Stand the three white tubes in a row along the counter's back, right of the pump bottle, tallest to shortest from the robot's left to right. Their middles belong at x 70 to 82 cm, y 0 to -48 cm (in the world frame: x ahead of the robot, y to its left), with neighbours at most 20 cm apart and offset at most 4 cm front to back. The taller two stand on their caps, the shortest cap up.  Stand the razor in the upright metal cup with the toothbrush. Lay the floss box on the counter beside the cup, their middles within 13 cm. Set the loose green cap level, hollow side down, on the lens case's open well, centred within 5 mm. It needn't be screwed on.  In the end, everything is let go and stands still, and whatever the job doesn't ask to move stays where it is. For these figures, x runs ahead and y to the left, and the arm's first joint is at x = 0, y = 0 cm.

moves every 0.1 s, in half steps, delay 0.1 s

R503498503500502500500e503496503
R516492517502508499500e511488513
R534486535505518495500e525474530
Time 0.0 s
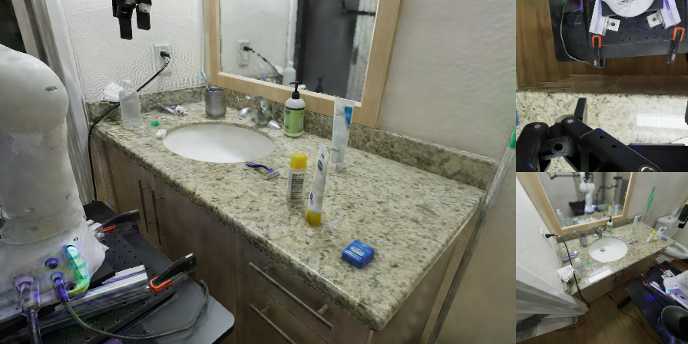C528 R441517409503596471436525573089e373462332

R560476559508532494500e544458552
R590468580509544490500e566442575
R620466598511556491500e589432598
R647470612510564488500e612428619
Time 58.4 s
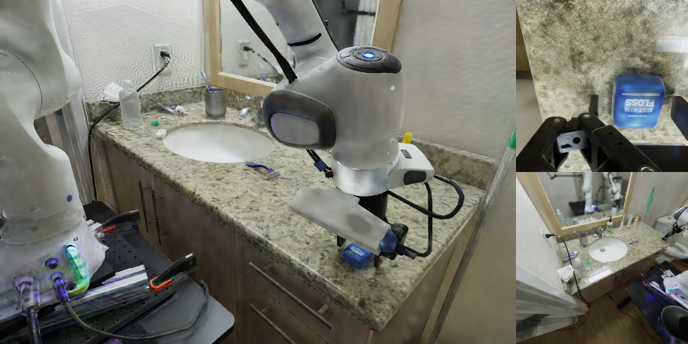C528 R545600359518597518430500572069e449459360

R496496501
R496496501
R496496501
R496496501
R496496501
R496496501500500500460
R496496501500500500460
R496496501500500500460
R496498501500500500460
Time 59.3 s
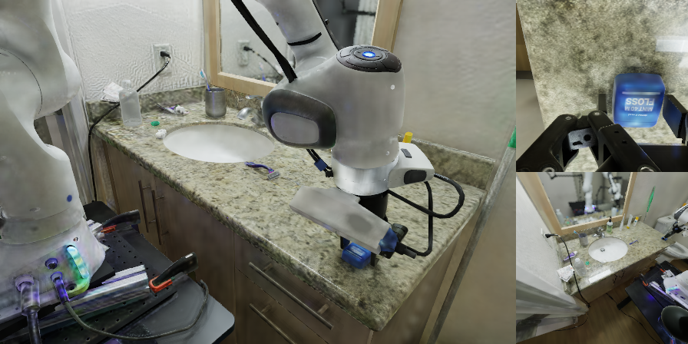C528 R545600359518597518430500572051e449459360

R494500500500500500460
R494500500500500500460
R496500501500498500460
R498500501500498500460
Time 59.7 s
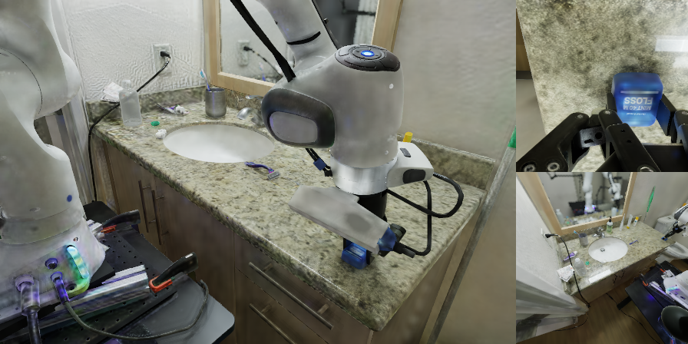C528 R545600359518597518431500572041e449459360

R500486500
R502472501
R500448500
R498430499
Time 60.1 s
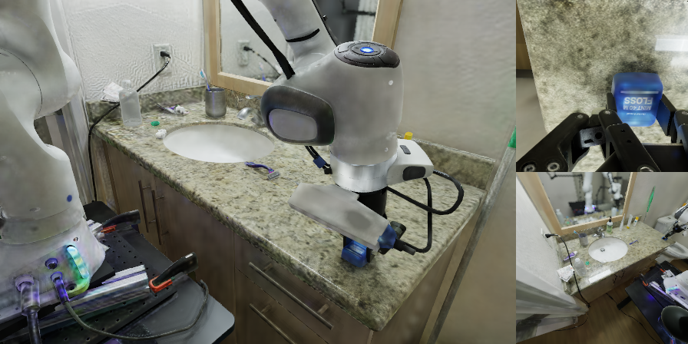C528 R545597360519596519430500571041e447457360

R497432497
R495442495
R493466494
R491486495496504505490
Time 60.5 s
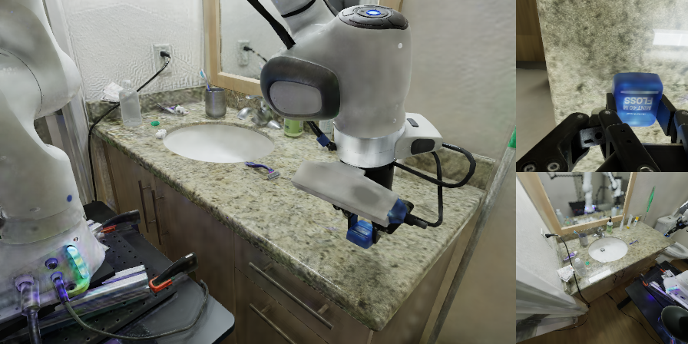C528 R546587360520596520429500570041e441455361

R491500493496504505490
R493506494496504505490
R495506495495504505490
R497504495495502505490
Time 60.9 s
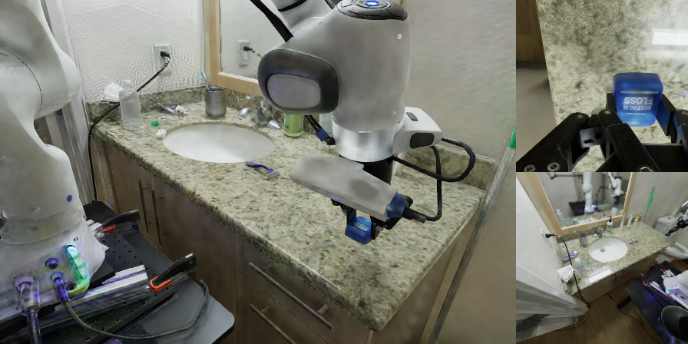C528 R545587360519596520429500571041e440454361

R501502496
hold
hold
hold
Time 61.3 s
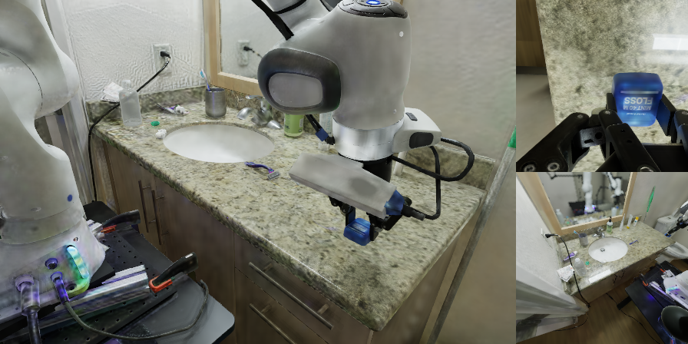C528 R544587359518597518430500571041e440454361

R504500499
R504500499
R504500501
R504500501
R504500501
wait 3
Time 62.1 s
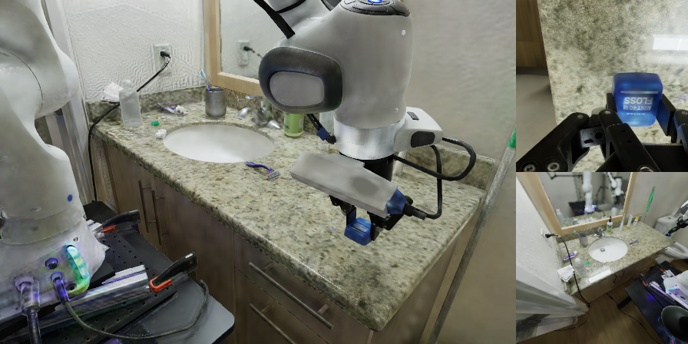C528 R545587360518597518430500571041e440454361

hold
R491502516
R480502534
R465502557
R450500573501498498490
R443494575
R441488577499498496490
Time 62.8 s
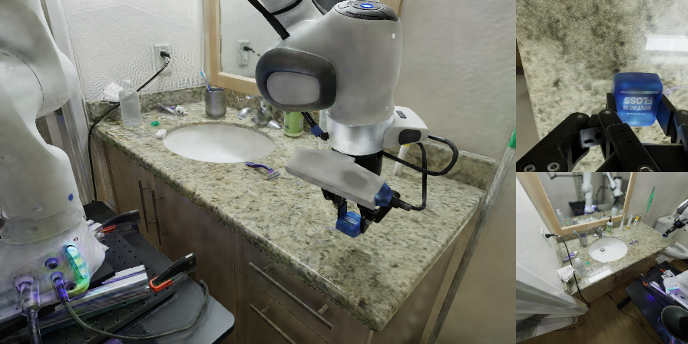C528 R541588369515597519428498570041e438453363

R437486576
R436486578500500494490
R449488556498500493490
R447488556498500493490
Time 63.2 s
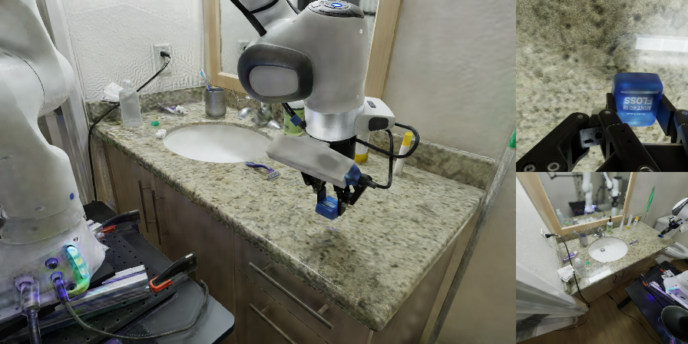C528 R533588382514597519427497568041e434452366

R446488558498502493490
R442488567500500494490
R452490553500500494490
R451490555500500492490
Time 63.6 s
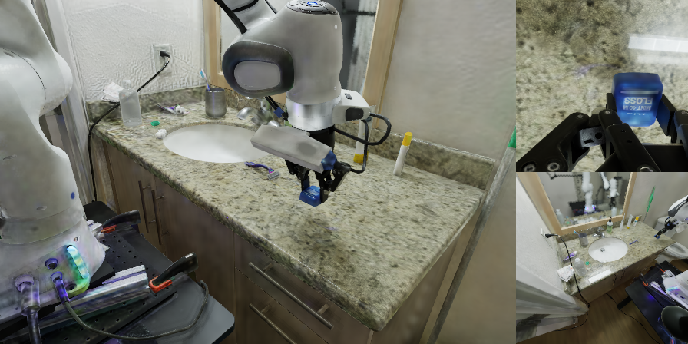C528 R527587392514597520425497567041e429450368

R448490558500502492490
R444490567500502492490
R452490553500502494490
R451490555500502494490
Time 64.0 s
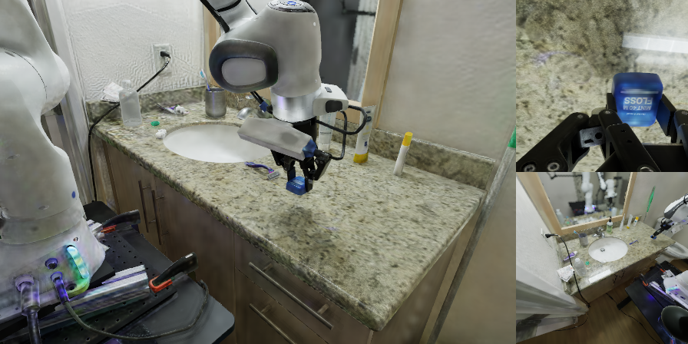C528 R521587402514597520424498565041e425450369

R451490557500502492490
R446490566500502492490
R455492550500502492490
R452490551500502494490
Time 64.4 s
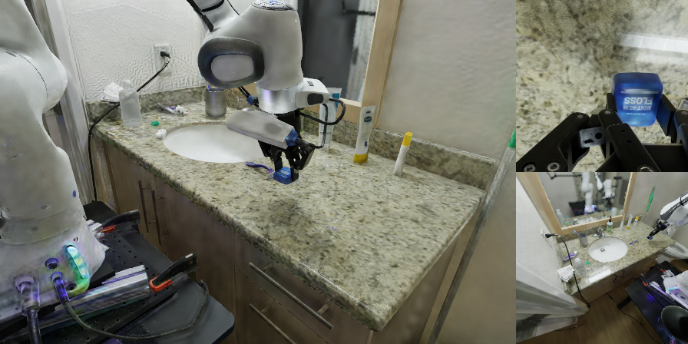C528 R515587411514597520424498565041e423449371

R452492553500502494490
R447492562500500494490
R458492546500500492490
R457492548498500491490
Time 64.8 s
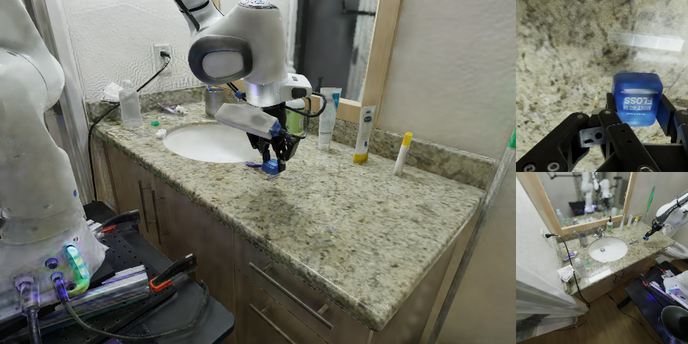C528 R507586423513597520423497563041e420449373

R457492550498500491490
R450494561498500493490
R460494545500500494490
R460494547500500492490
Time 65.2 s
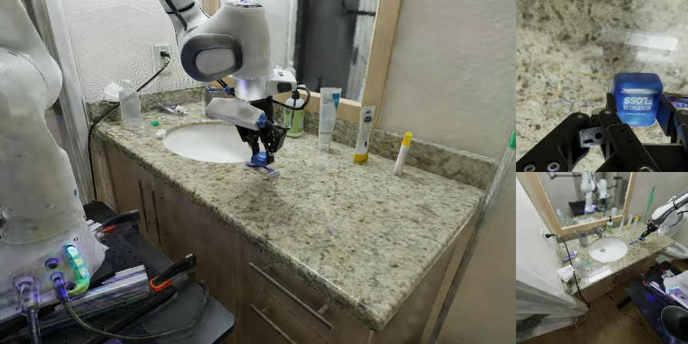C528 R501586433513597520422497562041e418449374

R459494549500500492490
R452496559500500492490
R460496545500500494490
R461498549500500494490
